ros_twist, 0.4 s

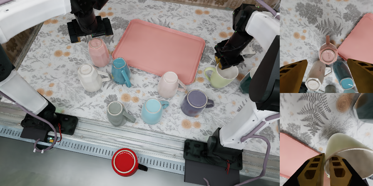R 337 -297 84, 3 1 -100, -87 -50 -3, 6. L 317 203 153, 28 17 -94, 46 -89 -2, 93. Camera -119 -67 701, 40 8 -91, 20 -98 0

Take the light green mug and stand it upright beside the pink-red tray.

right_twist: {linear: {x: -0.002, y: -0.001, z: 0.000}, angular: {x: 0.01, y: 0.01, z: 0.00}}
right_gripper: {position: 0.046}
left_twist: {linear: {x: 0.008, y: -0.002, z: -0.046}, angular: {x: 0.00, y: 0.00, z: -0.03}}
left_gripper: {position: 0.093}
